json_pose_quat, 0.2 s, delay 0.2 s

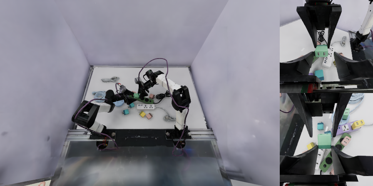R 292 11 156, -33 79 -51, 94 26 -21, 41. L 274 53 162, 29 -96 0, -94 -28 21, 70. Camera -167 11 944, 52 -1 -86, -1 -100 0
{"right": {"position": [0.292, 0.011, 0.156], "rotation": [0.442, -0.565, -0.661, -0.222], "gripper": 0.041}, "left": {"position": [0.274, 0.053, 0.162], "rotation": [0.479, 0.608, -0.359, 0.522], "gripper": 0.070}}

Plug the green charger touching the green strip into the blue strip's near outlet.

{"right": {"rotation": [0.440, -0.566, -0.661, -0.220], "gripper": 0.000}, "left": {"position": [0.280, 0.044, 0.155], "rotation": [0.472, 0.608, -0.357, 0.529]}}
